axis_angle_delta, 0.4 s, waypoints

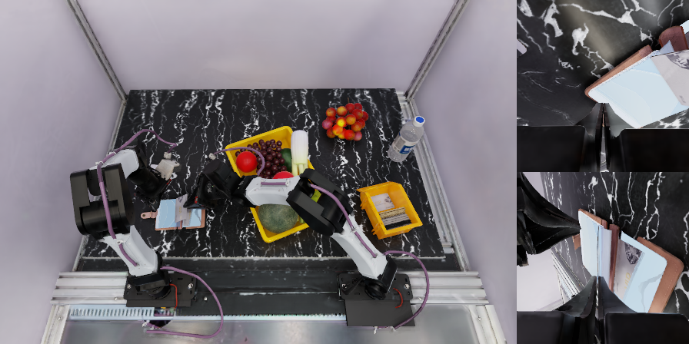R 247 249 46, 18 82 -55, 6 -57 -82, 0. L 253 360 15, 1 -18 -98, -54 -83 15, 0. Camera -172 14 963, 50 1 -86, 0 -100 -1

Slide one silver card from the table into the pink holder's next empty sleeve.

right position: 0.0 -0.4 0.5; rotation: -0.80 -0.54 0.25 0.7; gripper: 0.0
left position: 0.1 -0.2 -0.1; rotation: -0.99 -0.13 -0.07 0.6
